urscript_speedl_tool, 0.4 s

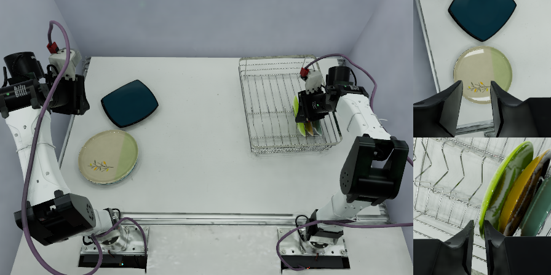R 315 827 543, -35 82 46, 91 17 39, 12. L -355 654 476, 14 72 68, 98 0 -19, 36. Camera 962, 0 87 49, 100 0 0

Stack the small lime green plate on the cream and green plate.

speedl(in_tool([0.033, -0.016, -0.046, 0.06, 0.04, 0.04]), a=5) # right
rq_move(255) # right
speedl(in_tool([0.000, 0.000, 0.000, 0.00, 0.00, 0.00]), a=5) # left
rq_move(151) # left
